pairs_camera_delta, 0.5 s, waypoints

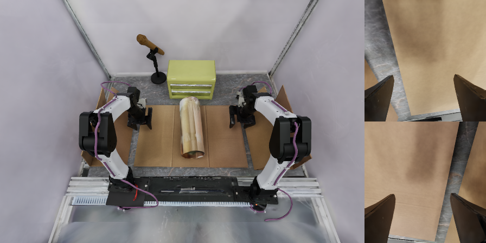R 308 22 902, -9 34 94, 100 5 8, 77. L -220 32 921, 15 41 90, 99 -6 -14, 80. Camera 853, -3 -49 -87

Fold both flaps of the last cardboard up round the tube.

R: position x=+4 y=+15 z=-6 rotation rx=-4.5 ry=+0.5 rz=+0.5 grip=+1 | L: grip=+1
